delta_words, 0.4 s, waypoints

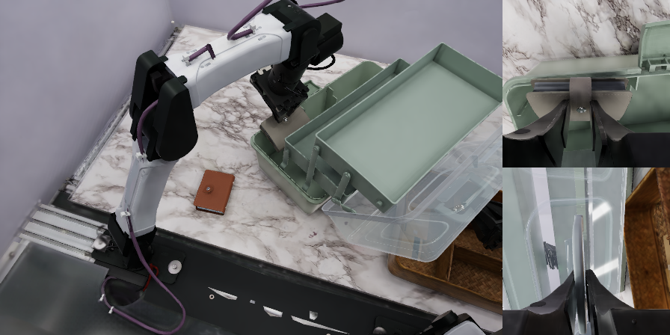R 417 561 268, -18 17 97, 10 98 -16, 7. L 63 562 489, -15 93 34, 79 -9 60, 19. Camera 714, -1 85 52, 100 1 0

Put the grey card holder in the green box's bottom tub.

R down 1 near 1 tipaway 0 close 7 L right 5 down 25 near 25 tipnear 7 ccw 2 tipleft 1 close 11
